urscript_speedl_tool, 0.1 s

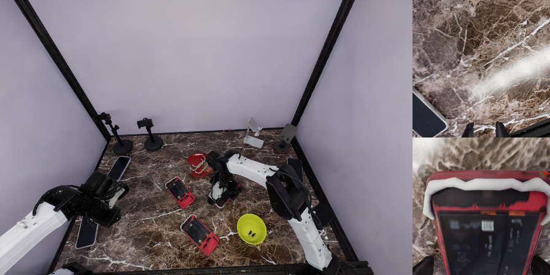R 63 812 400, 1 100 -3, -74 3 68, 94. L -366 695 246, 7 99 15, 92 0 -40, 24. Camera 826, -2 73 68, 100 3 0

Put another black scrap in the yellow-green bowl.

speedl(in_tool([0.027, 0.011, -0.144, 0.00, 0.21, 0.11]), a=5) # right
rq_move(0) # right
speedl(in_tool([0.000, 0.000, 0.000, 0.00, 0.00, 0.00]), a=5) # left
rq_move(189) # left
